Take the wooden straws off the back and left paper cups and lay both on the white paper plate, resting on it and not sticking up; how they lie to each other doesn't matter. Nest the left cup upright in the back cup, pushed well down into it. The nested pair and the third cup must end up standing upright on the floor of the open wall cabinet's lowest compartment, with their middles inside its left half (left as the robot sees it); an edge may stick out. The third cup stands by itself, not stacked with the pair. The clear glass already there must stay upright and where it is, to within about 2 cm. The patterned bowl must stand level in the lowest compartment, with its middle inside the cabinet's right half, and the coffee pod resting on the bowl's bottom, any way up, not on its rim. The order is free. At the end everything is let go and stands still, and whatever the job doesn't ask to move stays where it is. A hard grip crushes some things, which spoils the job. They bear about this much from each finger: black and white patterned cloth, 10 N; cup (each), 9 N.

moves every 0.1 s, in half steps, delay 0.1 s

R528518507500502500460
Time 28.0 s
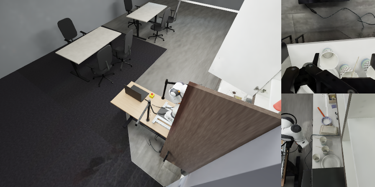C551 R703884438496600508564496577089e611798504

R559534516498504500460
R601560528496506498460
R632580539496508498460
R650592544498508498460
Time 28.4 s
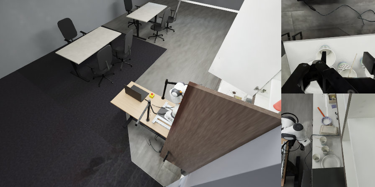C551 R711888440497600505565497576062e615797502

R656596544498510500465
R660592539500512500474
R664588537500512500483
R668588535500512498493
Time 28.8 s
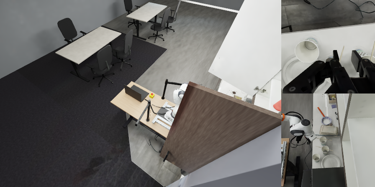C551 R731903447498600503567499574026e631795494

R670588535498512498500
R661586531496510500500
R655584530496510500500
R629568521498508500500
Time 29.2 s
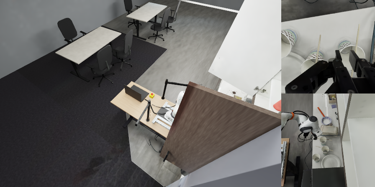C551 R753915453500600501571499571022e650797484

R605554514498508500500
R568530503
R542512496
R524500495
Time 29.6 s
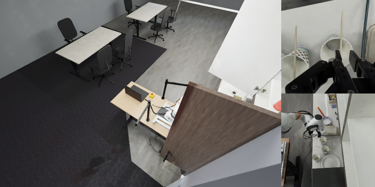C551 R766924456500600501573499569022e663801478

R514494495
R510494498
R506498500
hold
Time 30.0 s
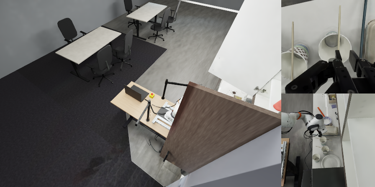C551 R769923455501600500573499568022e665802477

hold
hold
hold
hold
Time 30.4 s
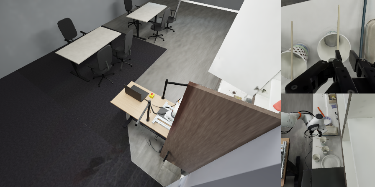C551 R769924455500600500573500568022e665802477

hold
hold
hold
R506526492500498500500
R513554483
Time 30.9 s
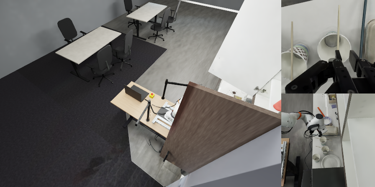C551 R769924455500600500573500568022e666803477

R519576477500496500500
R527588471
R525578473
R521564477
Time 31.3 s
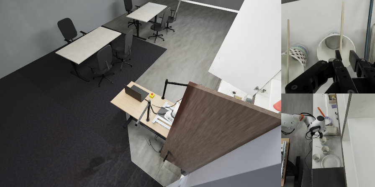C551 R770933454498600500572501569022e670806474

R515550483
R511540488
R510538490
R508538492
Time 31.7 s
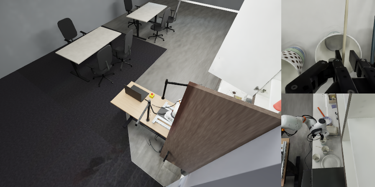C551 R771941453498600501572501570022e675810471

R508528492
R508518492
R508508492
R508502490
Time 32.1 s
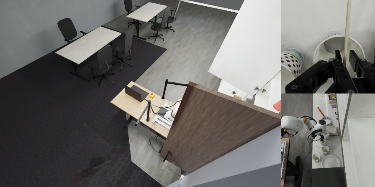C551 R771945453498600501572501570022e677811470

R506500490498498496478
R506502492498498496478
R504502494498498496482
R502502496500498498491
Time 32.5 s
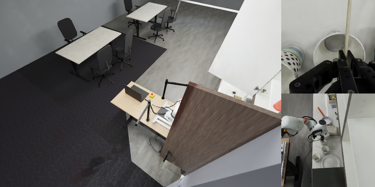C551 R772945452499600500572501569008e677811470

R498502500500498498495
R496504500500498500495
R496504500500498500495
R494504500
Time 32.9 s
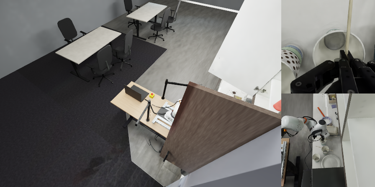C551 R773945451500600500572500569006e678811470

R494502500
R494502500
R494502500
R494462500
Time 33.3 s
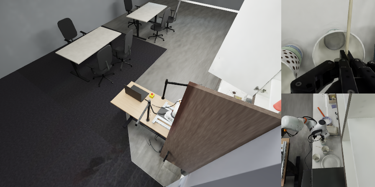C551 R773945451500600500571500570006e677811471

R494424500
R480406457498492502495
R464396413496484504495
R449422368494476506495
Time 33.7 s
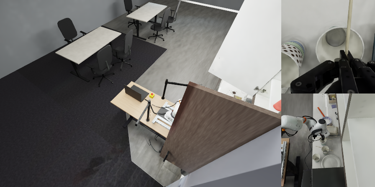C551 R772940448500600498569501572006e675809471

R441452342492472508495
R439480332492468510495
R441496332490466510495
R447500332490464510495
